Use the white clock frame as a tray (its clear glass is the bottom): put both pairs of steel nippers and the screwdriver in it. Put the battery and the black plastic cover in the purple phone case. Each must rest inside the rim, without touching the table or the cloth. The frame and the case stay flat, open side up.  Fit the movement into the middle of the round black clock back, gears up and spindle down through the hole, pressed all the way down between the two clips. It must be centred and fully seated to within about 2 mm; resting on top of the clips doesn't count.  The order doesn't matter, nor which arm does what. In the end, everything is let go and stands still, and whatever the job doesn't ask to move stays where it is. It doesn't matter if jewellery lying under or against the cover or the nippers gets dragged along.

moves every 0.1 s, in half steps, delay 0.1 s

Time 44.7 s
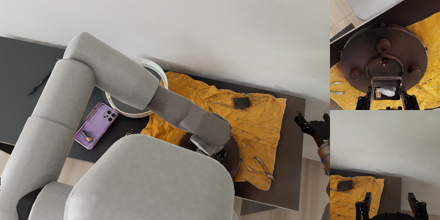C569 R610711329508557582600500490070e581693201 L539737310511598514423500564052e463636331

L503500495
L503500495
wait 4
L500516500
L500528500500498500490
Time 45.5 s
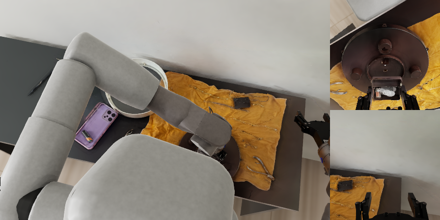C569 R610711329508557582600500490070e581693201 L540737310512598513424500564052e463637331

L494532499
L496526499500496502490
L496522499
L496520499e498524498
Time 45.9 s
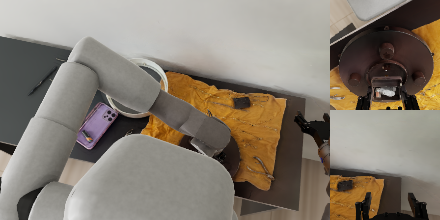C569 R610711329508557582600500490070e581693201 L540742310511598514422500563052e464641330

L496516501e494524499
L498514498
L498514502
L498510502
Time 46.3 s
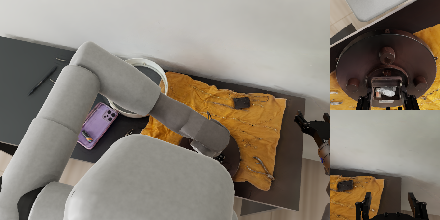C569 R610711329508557582600500490070e581693201 L540745310511598514422500563052e464644330

L496508501
L496508501
L496506501
L498504500e496512501
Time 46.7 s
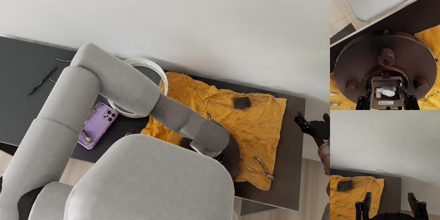C569 R610711329508557582600500490070e581693201 L540746310511598514422500562052e464644330

Le496510501
hold
hold
hold
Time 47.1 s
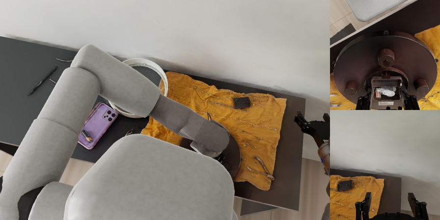C569 R610711329508557582600500490070e581693201 L540746310511598514422500563052e464646330

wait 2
L498504500
L498508500
L498508500
L498508500
L500504500
hold
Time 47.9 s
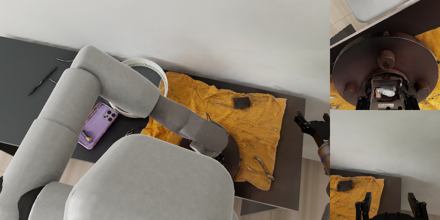C569 R610711329508557582600500490070e581693201 L539748310511598514422500563052e464646330

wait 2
L500504500
L500506500
L498506500
L498506500
L498506500
L498504500
L498504500
L498506498
L498506498
L498504500
L496504501
L498506498
L498506498
L496504501
L496504501
L498502498
L498500498
L498500498500500500514
L498500500500500500506
L498500500
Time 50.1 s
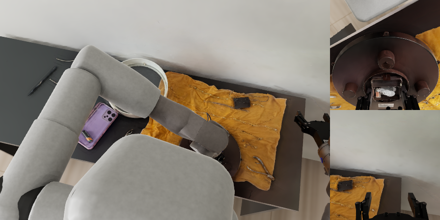C569 R610711329508557582600500490070e581693201 L540748310511598514422500563056e464646329

L498500500
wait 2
L500480500
L500462500
L505442503
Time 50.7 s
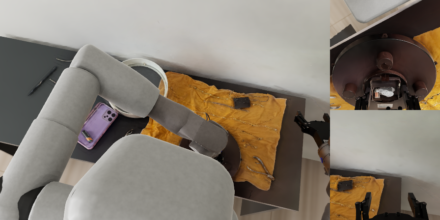C569 R610711329508557582600500490070e581693201 L539745309510599514422500563058e463645330

L505434503
L505456503
L505482503
hold
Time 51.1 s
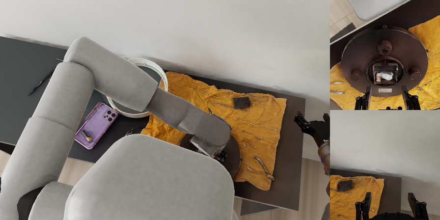C569 R610711329508557582600500490070e581693201 L539737310511598514422500563058e461640331

hold
L475500506498504502508
L449502511496506503508
L434504516496506503506
L431504514497506505500
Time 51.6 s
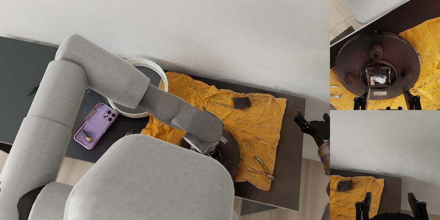C569 R610711329508557582600500490070e581693201 L533737311510599512424500565065e456639332

L433504514497508505500
L436502515496508503500e450472507
L434502516496506503500e448472503
L432502518499506504500
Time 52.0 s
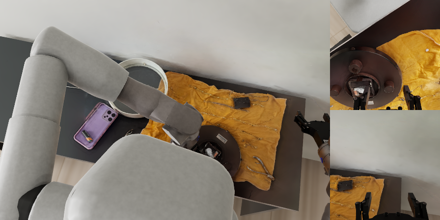C569 R610711329508557582600500490070e581693201 L518738314508599508428501569065e444635334

L431504514499506504500
L433504514497506505500
L433504514497508505500
L434504516498506502500
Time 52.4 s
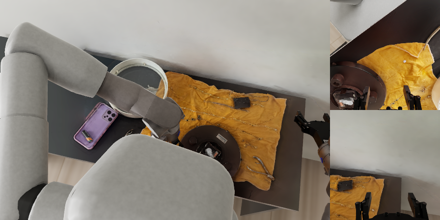C569 R610711329508557582600500490070e581693201 L506738316506600506431500573065e434632334

L433504514496506503500
L431504512497506505500
L433504514497506505500e438502484
L433504514497506505500e438506482
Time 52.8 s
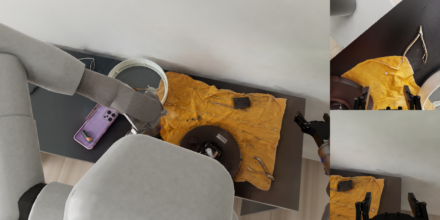C569 R610711329508557582600500490070e581693201 L493739319504600504435500576065e423630332

L441504510496504503500
L450504507496504503500
L459502507
L476500504500502502500
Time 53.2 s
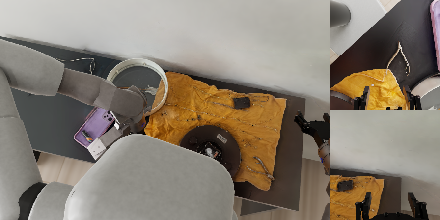C569 R610711329508557582600500490070e581693201 L482740321502600501438500579065e413631328

L480500503
L481502505498504502500
L478502504
L483500505e480508489
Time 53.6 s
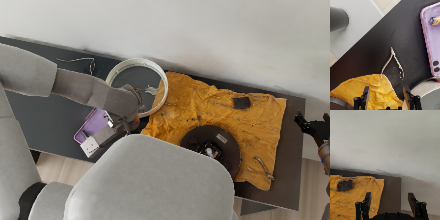C569 R610711329508557582600500490070e581693201 L477740322501600500440500580065e409631326

L485500505e480510489
L488502502
L488502500498502500500
L488502500
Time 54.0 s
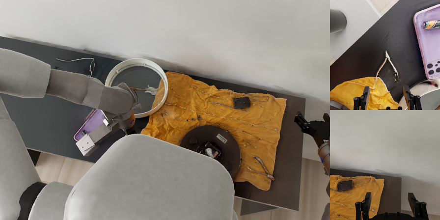C569 R610711329508557582600500490070e581693201 L475740323500600501440500580065e406631325

L492502501
L496500501
hold
hold
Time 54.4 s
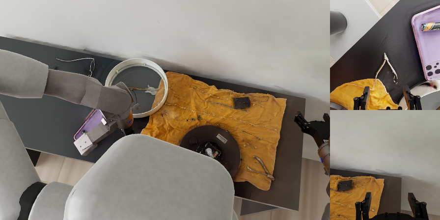C569 R610711329508557582600500490070e581693201 L474740323500600500441500581065e405632325

L498520500
L498536500
L497536496
L497530496500502500500
L500528498
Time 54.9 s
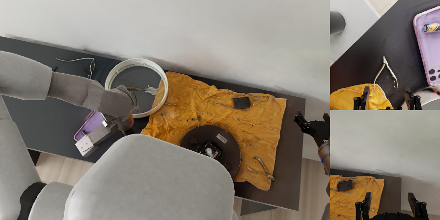C569 R610711329508557582600500490070e581693201 L473746323500600501441500581066e406634325

L499524496
L500520498
L500518498
L500516498e500520500
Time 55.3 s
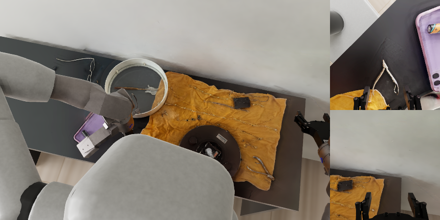C569 R610711329508557582600500490070e581693201 L473750323500600501442500581066e407637326

L500516498e500520498
L502516500
L502510500
L502504500
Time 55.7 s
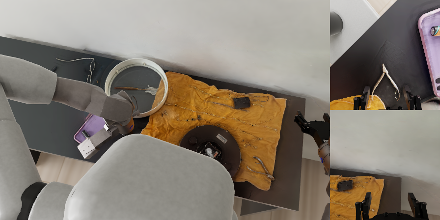C569 R610711329508557582600500490070e581693201 L473753323500600500442500581066e407639326

hold
hold
hold
hold
L502502500
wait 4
L500502502500500500460
L500504500500500500460
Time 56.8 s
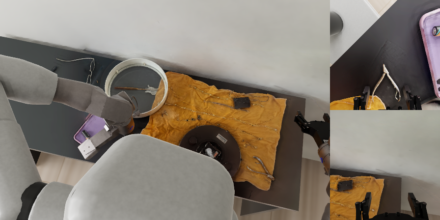C569 R610711329508557582600500490070e581693201 L473753323501600500442500581054e408640326

L498504502500500502460
L496504503500500502460
L496476503500500502460
L496448501500500502460
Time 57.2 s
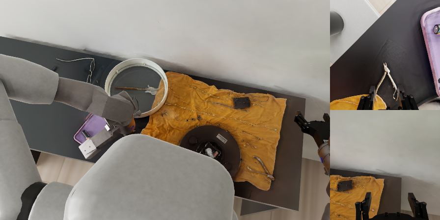C569 R610711329508557582600500490070e581693201 L473752322500600500442500581044e407638326

L501430504
L501428506
L501456506
L501484506
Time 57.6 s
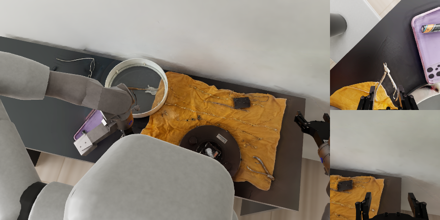C569 R610711329508557582600500490070e581693201 L473741322499600500442500581044e405634325

hold
hold
L503496528500504500490
L505496554500508500490
L509496574502506500490
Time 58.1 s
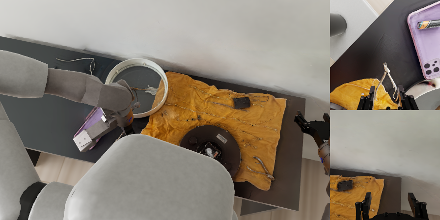C569 R610711329508557582600500490070e581693201 L474740327500600499445500583044e405633325

L509496572502506500490
L508496570502508500490
L508498566500508500490
L508498568500508500490e535480516
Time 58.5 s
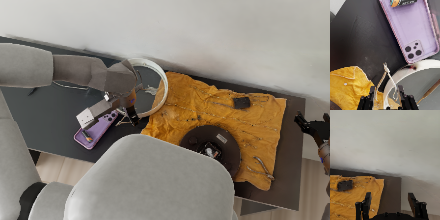C569 R610711329508557582600500490070e581693201 L476739341500600500450500587044e409632327

L508498568500506500490e542474517
L503496575502508502490
L504498570502508502490
L506498568500506502490
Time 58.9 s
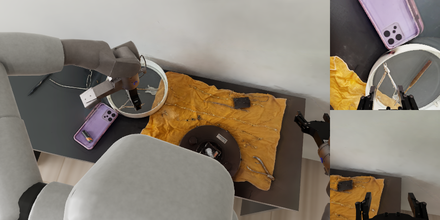C569 R610711329508557582600500490070e581693201 L478739355501600500456500590044e417629330

L506498568500506502490e555476515
L504498570500508502490e557476514
L501496575503510504490
L503498573502506502490
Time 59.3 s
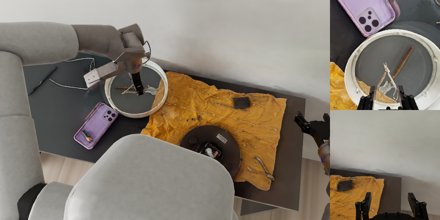C569 R610711329508557582600500490070e581693201 L479738366501600499461501592044e425627332

L504498568502506502490
L502514557502506502490
L501528542500504502490
L497522519e511532504
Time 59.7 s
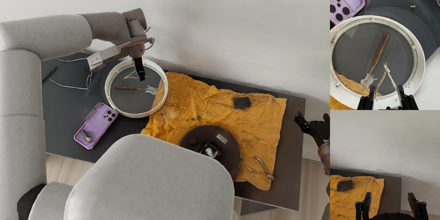C569 R610711329508557582600500490070e581693201 L481739379501600500465500594044e434628333

L495524507e496532501
L502530498
L500532498
L500526500
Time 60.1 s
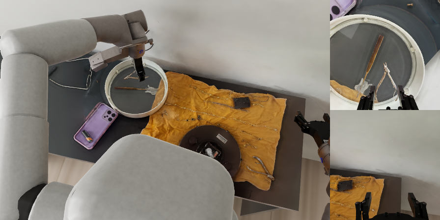C569 R610711329508557582600500490070e581693201 L480745380500600500465500594044e436634334

L500520500
L500514500
L500512500
L500514500e496518499
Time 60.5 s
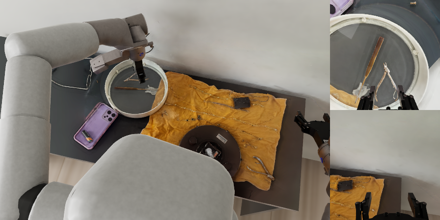C569 R610711329508557582600500490070e581693201 L480748381500600500465500594044e436637334

L500514500e496518499
L501512496
L500510500
L500506500
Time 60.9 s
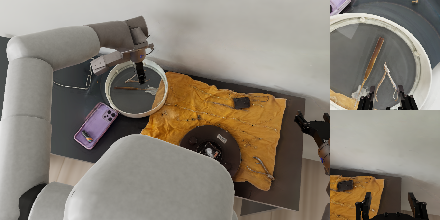C569 R610711329508557582600500490070e581693201 L480750381500600500466500594044e436639334

hold
hold
hold
L500502500500502500516
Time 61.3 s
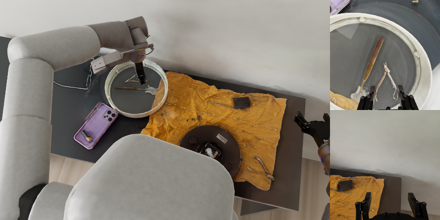C569 R610711329508557582600500490070e581693201 L480750381500600500465500594044e436639334

L500502500500502500516
L500500498500500500514
hold
hold
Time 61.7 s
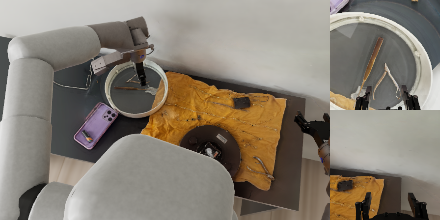C569 R610711329508557582600500490070e581693201 L481750380500600500466500594058e437639334

hold
hold
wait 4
R490514479494486499460 L500474500
R479528461488472500460 L500448502
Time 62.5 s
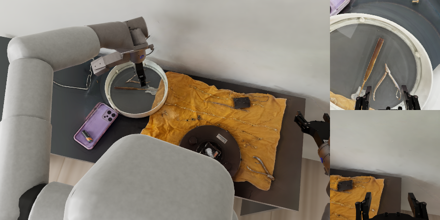C569 R609711329506557582600500493064e582692200 L480750380500600500466500594058e436639334

R481538449484468499471 L492438503
R481540449481468497490 L484446501
R480540447481468495500 L463464498
R481538449483468495500 L449478499
